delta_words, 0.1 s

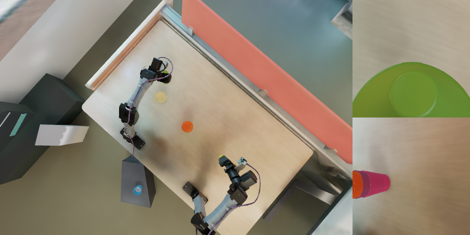R 302 1059 -199, -17 72 68, 62 61 -49, 92. L -86 1171 343, 34 91 23, 90 -25 -36, 71. Camera 1300, 0 100 5, 100 0 0

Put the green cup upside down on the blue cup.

R left 14 up 12 away 14 tipaway 10 ccw 1 tipleft 11 open 1 L right 33 up 27 near 40 tipnear 2 cw 1 tipright 9 close 3
